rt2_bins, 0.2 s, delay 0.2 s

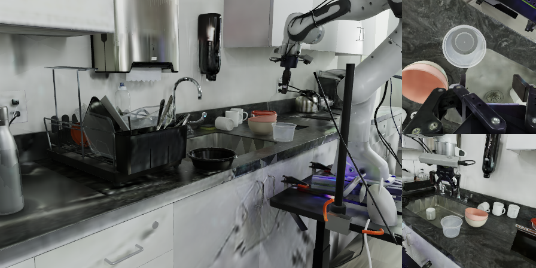R 348 -91 233, 7 8 -99, -43 90 4, 67. Camera -403 1349 353, 65 -74 -20, -75 -66 1

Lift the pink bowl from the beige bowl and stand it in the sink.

0 145 122 116 119 133 147 100
